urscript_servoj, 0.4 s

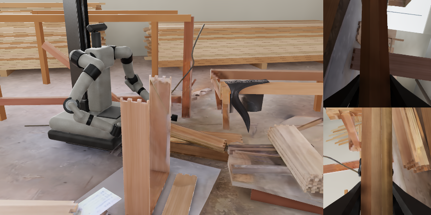R joints 15 47 -21 -106 107 36 -21, 360 -44 161, 49 87 -9, -16 -1 -99, 36. L joints 4 38 -27 -92 109 27 -21, 441 59 148, 64 -76 -11, 15 -1 99, 36. Camera 1016 -1583 901, -33 88 -34, 94 35 0
servoj([0.2606, 0.8201, -0.3682, -1.8503, 1.8612, 0.6297, -0.3726]) # right
rq_move(154) # right
servoj([0.0706, 0.6708, -0.4784, -1.6079, 1.9052, 0.4717, -0.3677]) # left
rq_move(153) # left

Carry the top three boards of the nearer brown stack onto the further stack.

servoj([0.2785, 0.8314, -0.3591, -1.9060, 1.8615, 0.5926, -0.3695]) # right
rq_move(255) # right
servoj([0.0775, 0.6989, -0.4699, -1.6589, 1.9124, 0.4563, -0.3793]) # left
rq_move(255) # left
